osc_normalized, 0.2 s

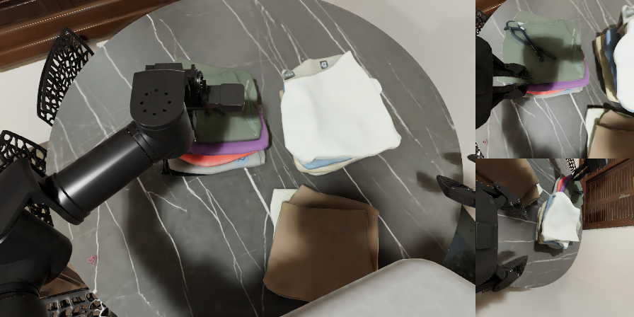R 380 -442 204, 74 32 -59, 39 -92 -1, 92. L 555 129 160, 13 -3 -99, -98 11 -13, 9. Camera 164 62 844, 41 -5 -91, -12 -99 0

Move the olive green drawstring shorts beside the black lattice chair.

[0.000, 0.000, 0.000, 0.000, 0.000, 0.000, -1.00, 0.179, 0.241, 0.091, -0.022, -0.049, 0.011, 1.00]
